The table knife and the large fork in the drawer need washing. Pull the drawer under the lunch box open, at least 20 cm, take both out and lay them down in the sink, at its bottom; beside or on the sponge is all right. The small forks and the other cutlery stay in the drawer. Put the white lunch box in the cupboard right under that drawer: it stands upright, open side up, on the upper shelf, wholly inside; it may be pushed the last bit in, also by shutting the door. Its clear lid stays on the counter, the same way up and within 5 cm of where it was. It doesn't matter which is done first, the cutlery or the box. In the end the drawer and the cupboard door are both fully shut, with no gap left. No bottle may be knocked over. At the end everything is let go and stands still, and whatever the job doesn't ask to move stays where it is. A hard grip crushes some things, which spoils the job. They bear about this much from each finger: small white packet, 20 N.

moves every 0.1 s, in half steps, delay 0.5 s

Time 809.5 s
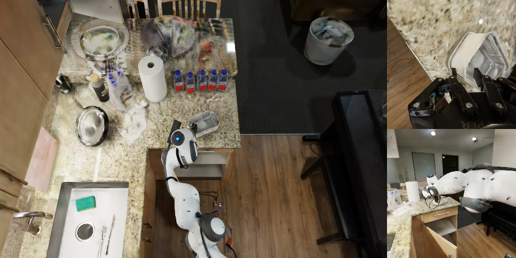C563 R500881438523584549533446577026e510819289

R499498498500500500489
hold
hold
hold
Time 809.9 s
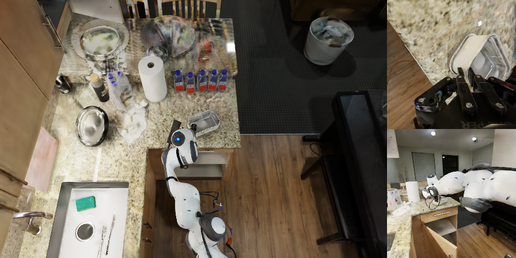C563 R499881439522584550533446577012e510820290

hold
R501500497
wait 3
R500482496
R501466493
R501438488
R504414485
R506426484
R510450483
R514474483496502495490
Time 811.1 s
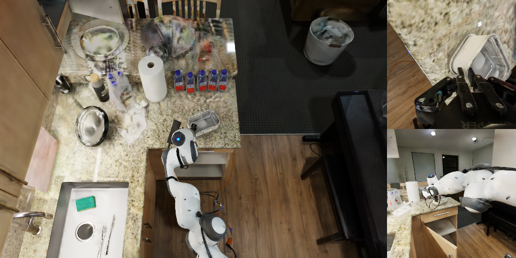C563 R499881439521584550533446577011e511819290

R516490486497502493490
R517496488497502493490
R515494489497502493490
R512490492498502495490
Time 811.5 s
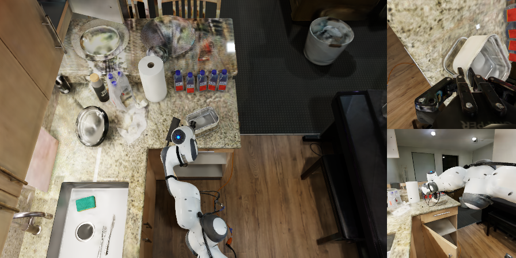C563 R497871439519584551534445577011e510815289

R508490494
R504492498
hold
hold
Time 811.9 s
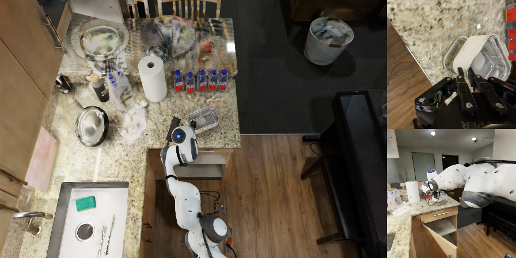C563 R498871438520584550533446577011e510814288

hold
hold
R511502475500494500490
R523502448500486500490
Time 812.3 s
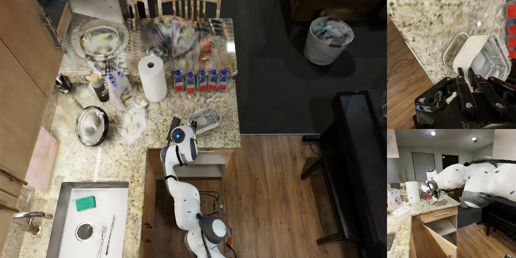C563 R499870437522584550533446577011e509813287

R532502424501482502490
R535500406500478504490
R538500393501478506490
R533500411501482508490
R533498411500482509490
R535496412501480508490
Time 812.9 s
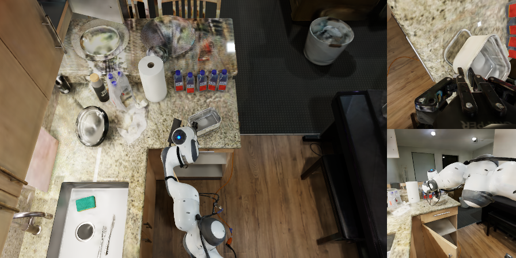C563 R502870433522584550528445579011e507809283

R536492409502478510490
R528490424502482510490
R525488423503482512490
R524484421505480511490
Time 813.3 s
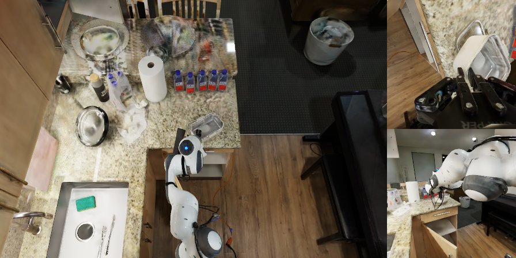C563 R507871421517585550519447583011e502798272

R529482417505478511490
R522482431506482513490
R523478429506482513490
R525476428508480512490
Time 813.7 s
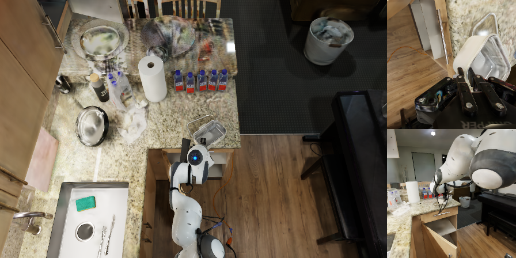C563 R513872409513586550511449585011e503788263

R531474423508478512490
R525472438508482512490
R528474435506484513490
R532476433508484512490
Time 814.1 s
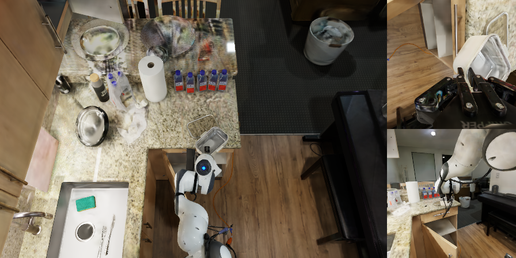C563 R518874397508586550502450587011e508778257

R540480428507482510490
R534478443509486509490
R531496451507488510490
R530512458507488510490
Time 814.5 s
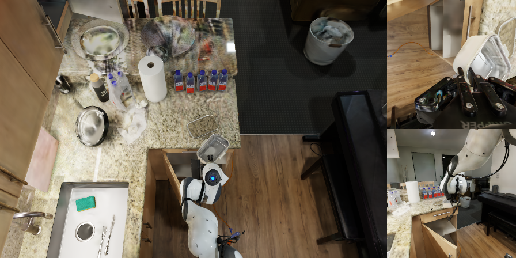C563 R522875385502587549493451587011e517768252

R531526462508488508490
R530514480510494507490
R529520500509500505490
R525530513509504505490
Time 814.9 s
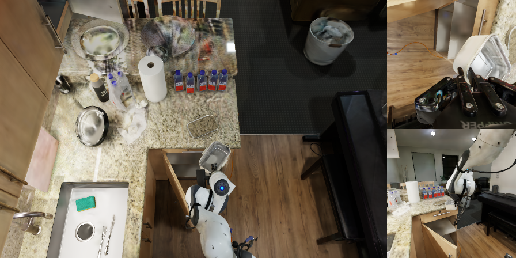C563 R526878374496588547486453587011e528761250

R523550518508504503490
R526540528506506499490
R528552538505508496490
R527566541505510496490
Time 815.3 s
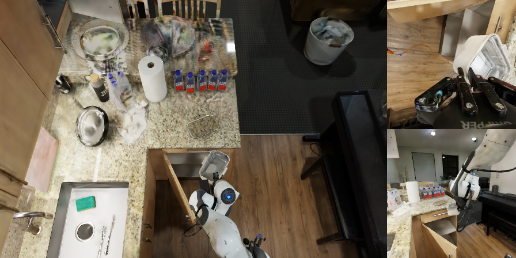C563 R528886365490589545480454587011e535759252

R523582538503510497490
R521572539503510497490
R522578540503510497490
R521582539503510497490
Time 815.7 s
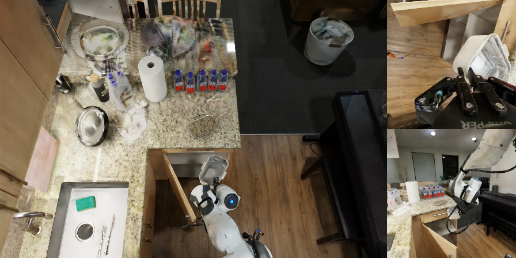C563 R528894362487589544479454586011e534761258

R521590537501510497490
R523576536501510497490
R525580537501510497490
R525584537501510497490
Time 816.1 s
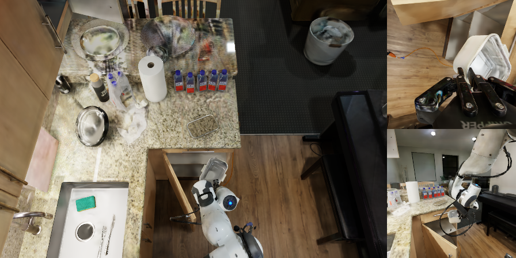C563 R529906362488590543478456587011e528767264

R527590536501510497490
R530574537503510497490
R530580539503510497490
R528584544503510497490
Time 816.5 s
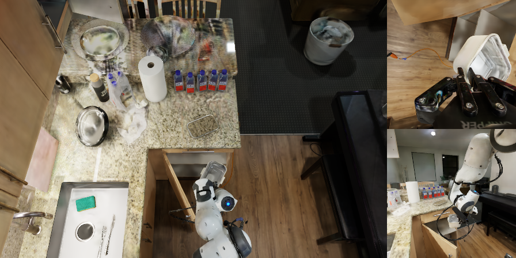C563 R528918362489591541478458588011e521776270

R528592544503510497490
R530576543505510496490
R531578554505510498490
R528580564507510497490
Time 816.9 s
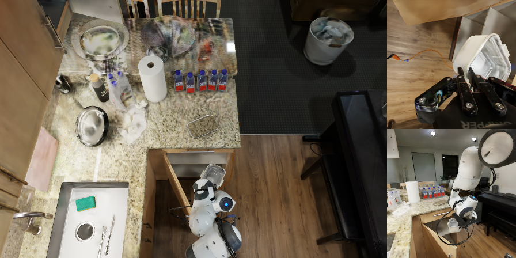C563 R528930362489592538478460589011e514785274

R529586575508508499490
R530572568508510499490
R533570579508510499490
R533566588511510500490
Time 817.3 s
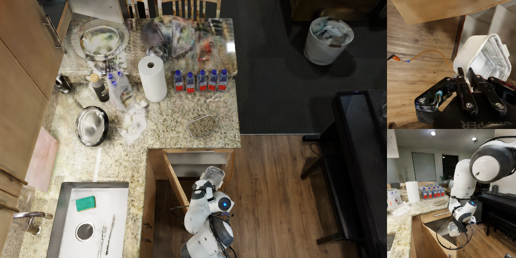C563 R528942363490592537478462590011e510795278

R529568601512510501490
R529558590512512501490
R531558594511514500490
R530560596512514501490
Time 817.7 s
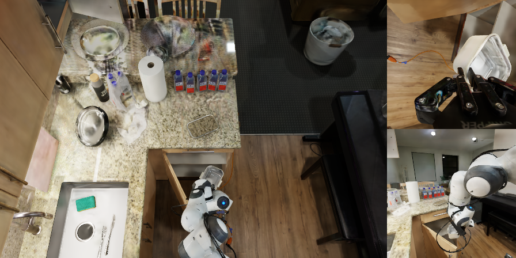C563 R527952368489592538477461589011e507806282

R527562606512514501490
R529554590510514502490
R530558592510512502490
R531562594509512500490
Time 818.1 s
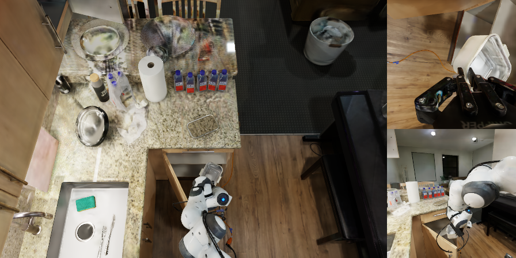C563 R528959378489591540476458588011e507817286

R530566603511512500490
R530558587509512500490
R533564588509512500490
R533566588508512499490
